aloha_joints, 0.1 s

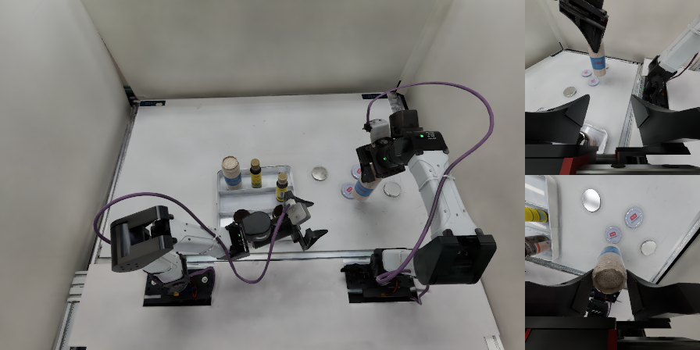R joints 0 72 72 -66 -10 -16, 250 -286 193, 39 17 -91, 32 -95 -3, 59. L joints -75 85 30 54 -5 0, 126 -107 182, 35 -94 0, -94 -35 0, 85. Camera -189 35 950, 51 1 -86, -2 -100 -2
[-1.317, 1.476, 0.525, 0.951, -0.095, -0.001, 0.99, -0.001, 1.257, 1.252, -1.154, -0.171, -0.286, 0.68]

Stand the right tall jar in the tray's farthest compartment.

[-1.317, 1.476, 0.525, 0.951, -0.095, -0.001, 1.00, 0.109, 1.340, 1.330, -1.153, -0.082, -0.147, 0.20]
